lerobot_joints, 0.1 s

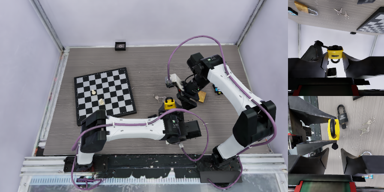R joints 21 90 81 -81 -36 -63, 215 -140 184, -21 56 -80, 96 -1 -26, 43. L joints -83 112 91 -56 -50 98, 207 -82 196, 77 -5 -63, -5 99 -14, 44. Camera -172 12 953, 49 2 -87, 0 -100 -3
{"right_j1.pos": 20.8, "right_j2.pos": 90.4, "right_j3.pos": 81.4, "right_j4.pos": -80.6, "right_j5.pos": -36.4, "right_j6.pos": -63.3, "right_grip.pos": 49, "left_j1.pos": -82.7, "left_j2.pos": 111.5, "left_j3.pos": 91.4, "left_j4.pos": -55.7, "left_j5.pos": -49.7, "left_j6.pos": 98.0, "left_grip.pos": 51}

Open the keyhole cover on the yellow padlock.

{"right_j1.pos": 18.7, "right_j2.pos": 91.1, "right_j3.pos": 85.5, "right_j4.pos": -85.4, "right_j5.pos": -36.7, "right_j6.pos": -66.2, "right_grip.pos": 50, "left_j1.pos": -82.8, "left_j2.pos": 111.6, "left_j3.pos": 91.6, "left_j4.pos": -55.6, "left_j5.pos": -49.4, "left_j6.pos": 97.4, "left_grip.pos": 0}
